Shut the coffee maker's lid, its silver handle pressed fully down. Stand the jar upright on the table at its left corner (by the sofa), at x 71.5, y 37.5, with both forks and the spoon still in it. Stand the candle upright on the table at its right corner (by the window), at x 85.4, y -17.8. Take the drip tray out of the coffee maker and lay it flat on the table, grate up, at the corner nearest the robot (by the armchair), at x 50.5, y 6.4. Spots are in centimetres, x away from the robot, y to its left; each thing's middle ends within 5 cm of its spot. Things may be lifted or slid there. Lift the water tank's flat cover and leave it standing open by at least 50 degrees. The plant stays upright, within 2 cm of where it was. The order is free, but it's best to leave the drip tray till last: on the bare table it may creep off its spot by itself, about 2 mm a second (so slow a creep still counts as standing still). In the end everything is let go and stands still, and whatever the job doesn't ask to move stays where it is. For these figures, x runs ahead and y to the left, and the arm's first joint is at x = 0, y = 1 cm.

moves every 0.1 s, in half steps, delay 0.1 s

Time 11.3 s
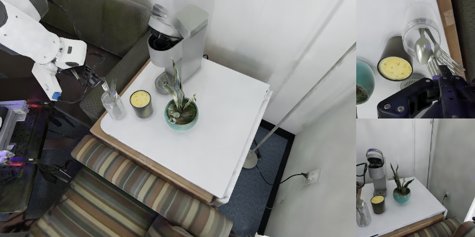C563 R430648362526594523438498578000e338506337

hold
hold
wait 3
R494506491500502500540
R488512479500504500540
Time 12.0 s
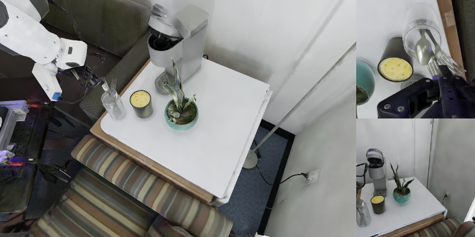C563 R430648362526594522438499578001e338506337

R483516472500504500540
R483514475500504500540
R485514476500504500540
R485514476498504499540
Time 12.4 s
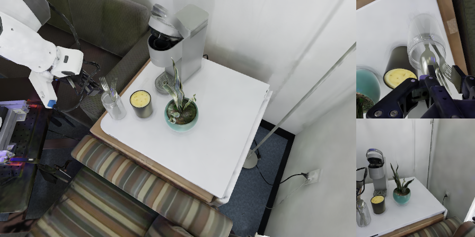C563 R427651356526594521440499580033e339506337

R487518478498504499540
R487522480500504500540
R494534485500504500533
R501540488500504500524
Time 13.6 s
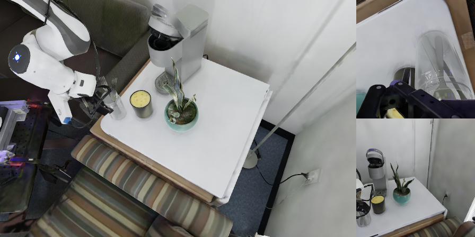C563 R430673354527594519444499583088e360518349

R514512511
R506506505
R503500502
R503500502498500499460
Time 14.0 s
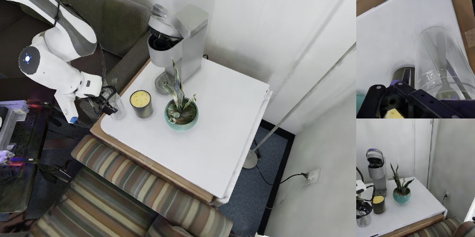C563 R432676356527594519444499583088e363521351

R503500502498500499460
R500498503498500499460
R502496501500500500460
R502490501500500500460
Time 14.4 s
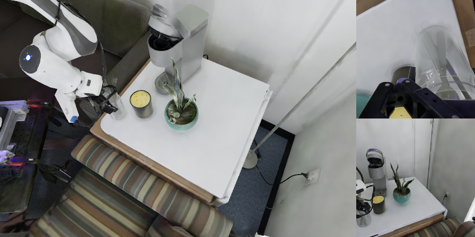C563 R433676356527594519444500583075e363521351

R502482501501500498460
R500468503
R500456500
R500468500
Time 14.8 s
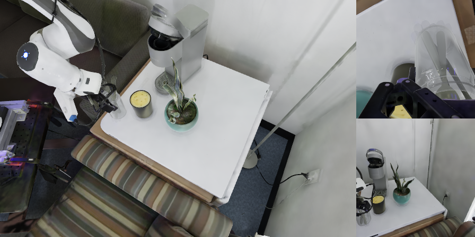C563 R433673356528594519444500583075e361520350

R497488500
hold
hold
R505494504
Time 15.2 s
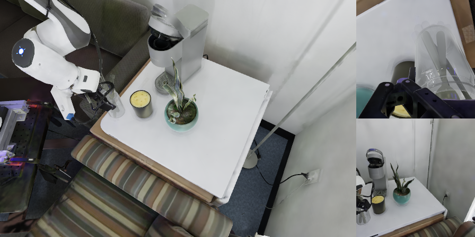C563 R432671356527594519444500583075e359518349

R503494502
R502496501
hold
hold
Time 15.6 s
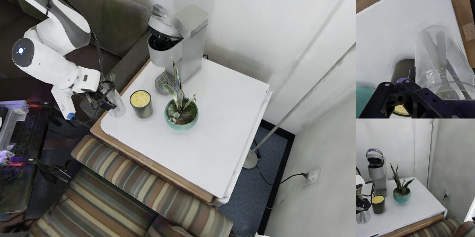C563 R433670356528594519444500583075e357517348

hold
R494472508
R488444516500502500490
R482420524499504502490
R480420527499506502490
R484436525499508502490
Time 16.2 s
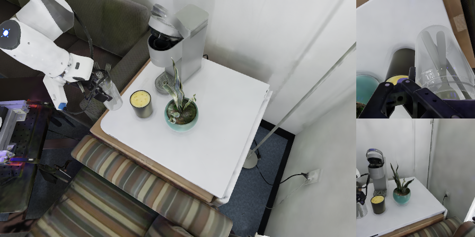C563 R431658360529594519446500584075e348511344

R489444522499510502490
R496456522499510502490
R497460525499512502490
R499464532500516500490
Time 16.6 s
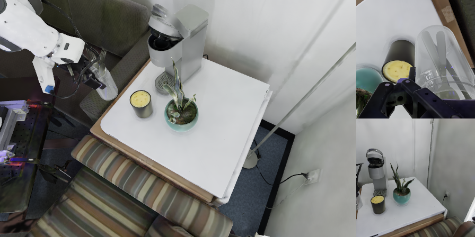C563 R430646365529594517452499588075e337506338

R502470534498518499490
R509480542497522500490
R513486550499526502490
R521496555499530502490
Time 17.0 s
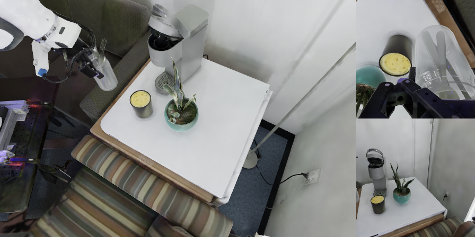C563 R430641373531594513465499594075e334505334

R527506555497532500490
R532520554497530500490
R537522555498530499490
R540524557498526499490
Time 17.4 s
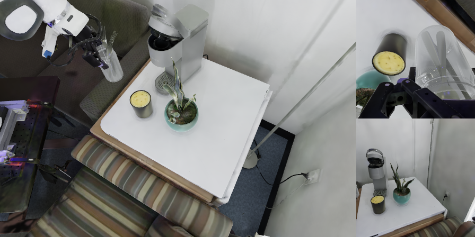C563 R435642384533594505487499599075e340507340

R541524553497522500490
R544524548500522500490
R545526551500520500490
R545528551497516500490
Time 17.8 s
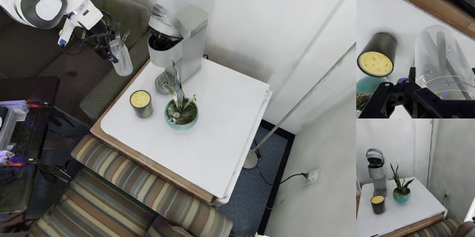C563 R443647395533594500504499600075e348512349

R546528549497516500490
R547526547498514499490
R545528546498512499490
R547530547499512502490
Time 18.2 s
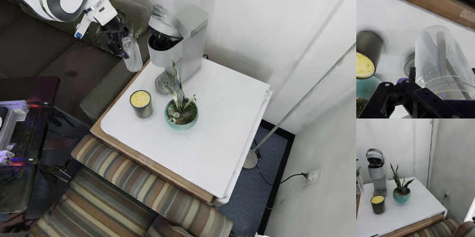C563 R452652406533594496515499599075e355520359

R549530549499512502490
R548530546500512500490
R548530543498510499490
R548530543497508500490
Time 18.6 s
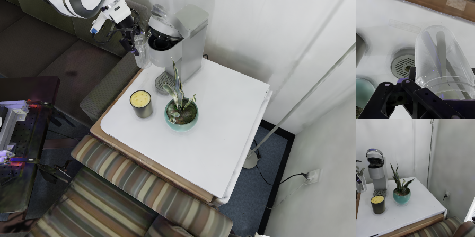C563 R462658415532594493523499597075e362530367

R548528546497510500490
R550530547500510500490
R549530544498508499490
R548530543497508500490
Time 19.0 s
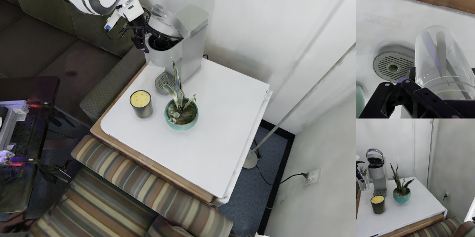C563 R471664425532594491530499595075e368541373

R543526539497508500490
R529518529500506500490
R521520518500504500490
R519520514499504502490
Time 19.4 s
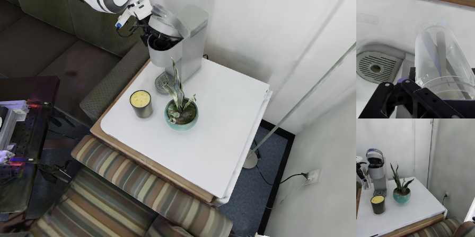C563 R479668432532594489534499594075e373553377

R520522517
R514516515498502499490
R505516506
R502516501
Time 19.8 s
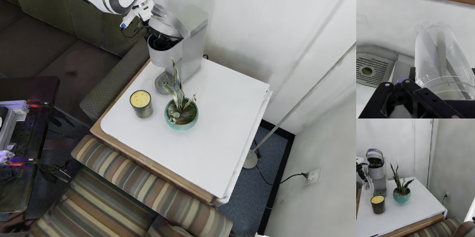C563 R482672434531594489536499593075e375560378

R503518500
R504518501
R503514502
R502512501
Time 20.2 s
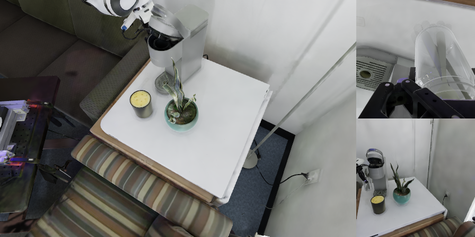C563 R482675435531594488536500593075e376562378

R502510501
R500508500500502500514
R501506498500502500513
R501504498498500499513
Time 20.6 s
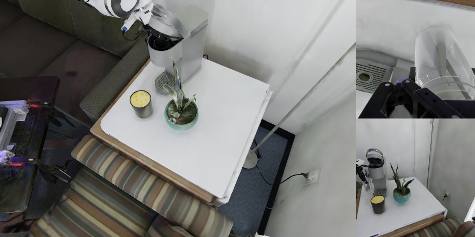C563 R482676435531594489537499593078e376563379

R500506500497500500507
R498508499
R498508499
R500506500
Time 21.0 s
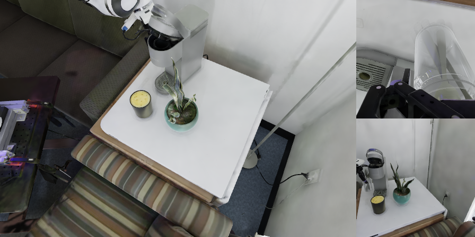C563 R482676435531594488537500593088e376563379

hold
hold
hold
hold
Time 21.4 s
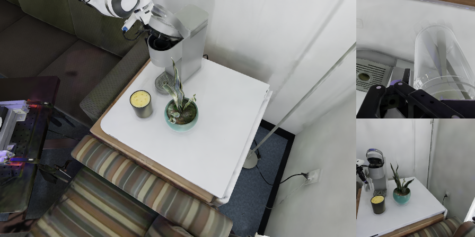C563 R482676435531594488537500593088e375563379

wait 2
R480486507
R459472515
R443460520
R442460517
R455472514504492508460
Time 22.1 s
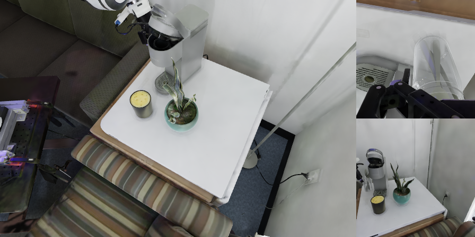C563 R474670439531594487537501593088e372556380

R460478513508486516460
R490466507506482512460
R510452503502480504460
R526444505497482490460
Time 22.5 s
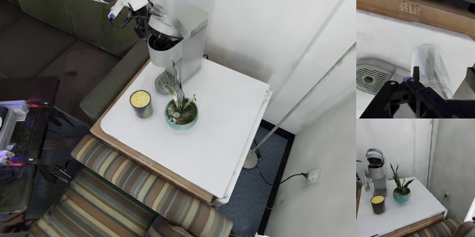C563 R470663441526596493526500596061e370549377

R537442500495486479460
R554434495496484472460
R556430495496480472461
R562424494496478472471
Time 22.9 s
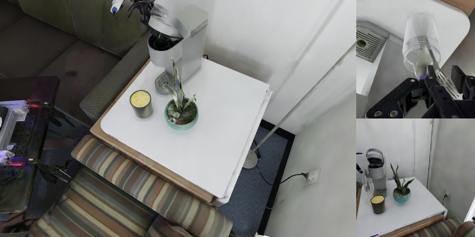C563 R480650441541591495514500599025e368545376

R561426495497476473479
R555432496501476476489
R555436493502478477500
R541450495500482483500
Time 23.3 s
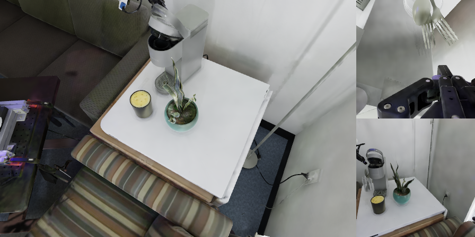C563 R493634441559581502496500600000e368542374

R526466499501488488500
R509486502501494496500
R501496498
hold
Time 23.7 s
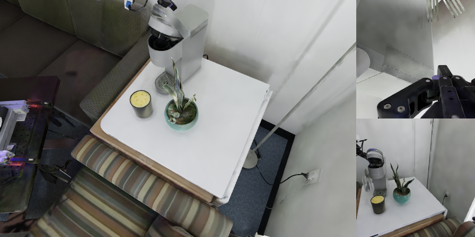C563 R498628440565576507489500599000e369541372

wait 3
R516500492
R532502487
R535504486
R522506494
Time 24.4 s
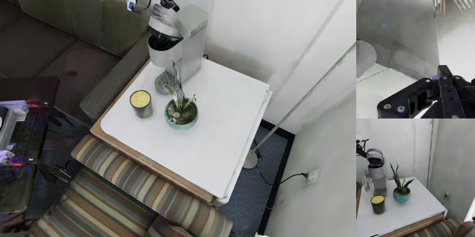C563 R502628438564576507489500599000e370542371

R508498499
R508492496
R506490495
R504488495
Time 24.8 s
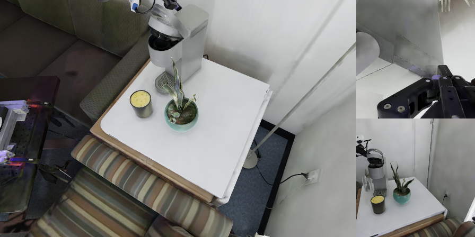C563 R504628437564576507489500599000e372543371

R504482495
R504480495
R504474495
R504470495
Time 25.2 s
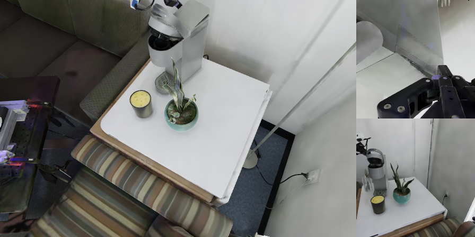C563 R505624437564576507489500599000e371542370

R500458493
R499452492
R492448484
R487448478
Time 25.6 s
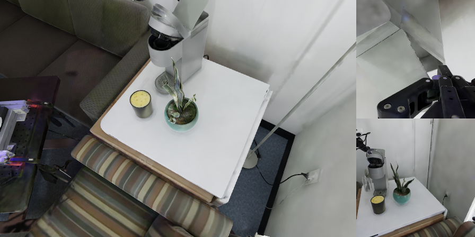C563 R504615436565576507489500599000e370538368

R480456473
R479464472
R488486483
R498498493
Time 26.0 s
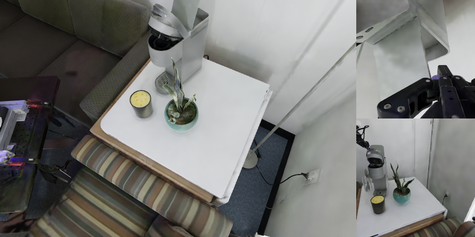C563 R501606431564576507489500599000e366530364

R503506500
R503502502
hold
hold
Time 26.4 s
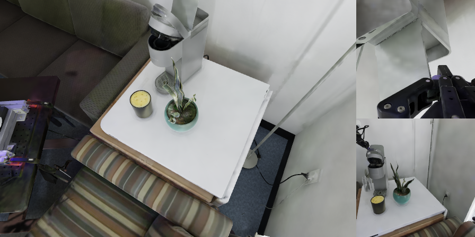C563 R501606431564576507489500599000e365530364

hold
hold
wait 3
R479492505500500503500
R457484511501498506500
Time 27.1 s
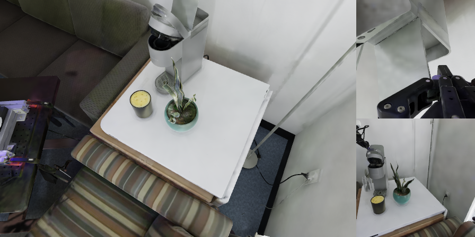C563 R501606431564576507489500599000e365529363

R447476488498498516500
R455476459497496525500
R483476440497494530500
R493480440497494530500
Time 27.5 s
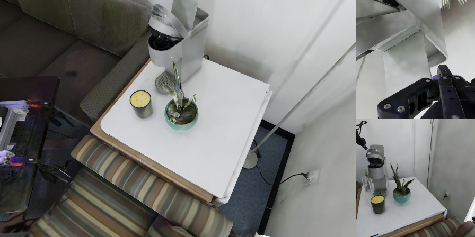C563 R492601427554584507487500599000e361524359

R499482444496494529500
R498478446497494528500
R500476443497494528500
R501478441497494528500
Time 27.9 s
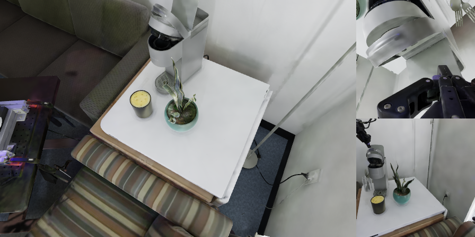C563 R492597413536593506484500599000e364523353

R499480447497496528500
R495482449497496525500
R487498458498496516500
R476514465501496508500
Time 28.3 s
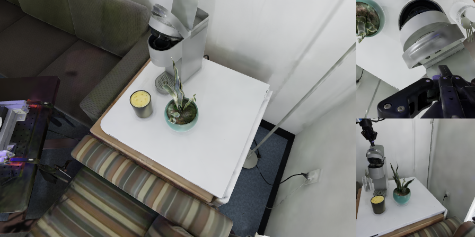C563 R492593401519598503482500598000e369526350

R471522476
R474516481
R474518478
R469526475
